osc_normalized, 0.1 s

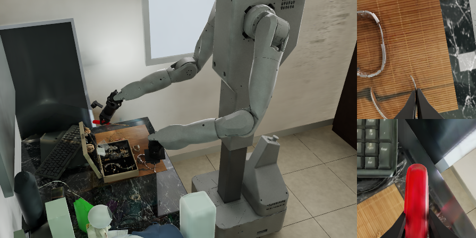R 731 -300 68, 43 -27 -86, -52 -85 1, 24. L 532 116 36, -8 -34 -94, -98 19 1, 3. Base. Camera 902 1522 1304, -28 -78 -56, -94 34 0

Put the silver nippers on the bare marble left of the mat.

[-0.005, 0.003, 0.017, 0.000, 0.000, 0.000, 1.00, 0.001, 0.015, 0.041, 0.000, 0.000, 0.000, 1.00, 0.000, 0.000, 0.000]
